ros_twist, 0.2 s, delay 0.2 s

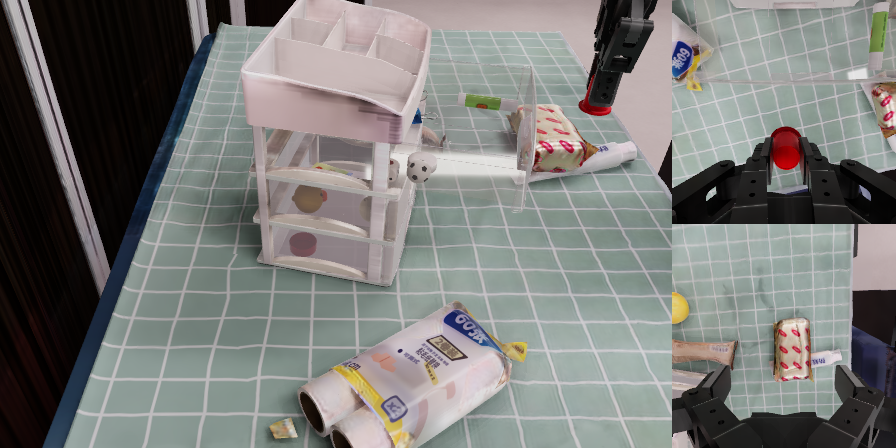R 339 -247 324, 4 -1 -100, -100 -1 -4, 85. L 357 66 233, 0 1 -100, -16 -99 0, 21. Camera 570 629 497, 5 -77 -63, -100 -8 1

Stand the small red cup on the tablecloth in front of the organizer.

right_twist: {linear: {x: 0.000, y: 0.000, z: 0.000}, angular: {x: 0.00, y: 0.00, z: 0.00}}
right_gripper: {position: 0.085}
left_twist: {linear: {x: -0.005, y: 0.000, z: -0.323}, angular: {x: 0.00, y: 0.01, z: 0.00}}
left_gripper: {position: 0.000}
